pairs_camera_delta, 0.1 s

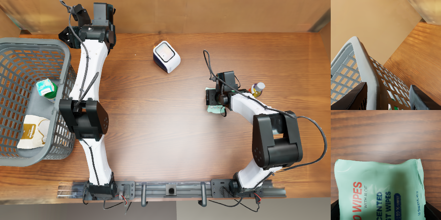R 228 -60 951, -5 -8 100, 100 -2 5, 71. L -351 -260 735, -92 -14 36, 39 -35 85, 40. Camera 896, 0 -33 -95

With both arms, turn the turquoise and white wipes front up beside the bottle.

R: position x=+0 y=+0 z=+0 rotation rx=+0.1 ry=+0.0 rz=+0.0 grip=-3 | L: position x=+0 y=+0 z=+3 rotation rx=-0.7 ry=+0.1 rz=+0.2 grip=-1
